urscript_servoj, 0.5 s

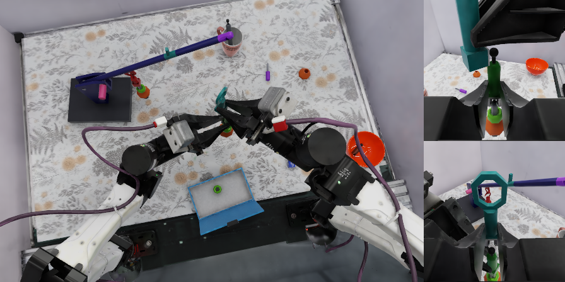R joints 41 59 55 7 -5 1, 277 -43 361, 70 72 4, 72 -70 1, 15. L joints -40 83 43 56 35 -10, 265 -45 288, 25 -94 21, -97 -26 0, 14. Camera 116 9 883, 18 -3 -98, -18 -98 0
servoj([0.7082, 1.0381, 0.9576, 0.1275, -0.0879, 0.0158]) # right
rq_move(215) # right
servoj([-0.6927, 1.4524, 0.7497, 0.9688, 0.6088, -0.1667]) # left
rq_move(215) # left

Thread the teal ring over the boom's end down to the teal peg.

servoj([0.7084, 1.0381, 0.9576, 0.1273, -0.0890, 0.0158]) # right
rq_move(255) # right
servoj([-0.6540, 1.4601, 0.7533, 0.9821, 0.6477, -0.1753]) # left
rq_move(255) # left
